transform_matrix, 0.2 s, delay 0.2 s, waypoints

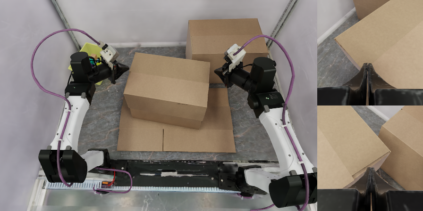R 351 -138 321, 68 69 -25, 73 -66 15, 0. L 347 221 302, 70 -68 -21, -71 -70 -9, 0. Camera -166 -6 977, 46 10 -88, 13 -99 -4
right matrix: 0.060 0.734 0.676 0.351 0.288 -0.662 0.692 -0.138 0.956 0.153 -0.251 0.321; gripper: 0.000
left matrix: 0.091 -0.708 0.701 0.347 -0.214 -0.701 -0.680 0.221 0.973 -0.088 -0.215 0.302; gripper: 0.000

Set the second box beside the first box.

right matrix: 0.120 0.549 0.827 0.345 0.404 -0.788 0.465 -0.161 0.907 0.278 -0.317 0.309
left matrix: 0.005 -0.705 0.710 0.359 -0.192 -0.697 -0.691 0.263 0.981 -0.133 -0.139 0.285
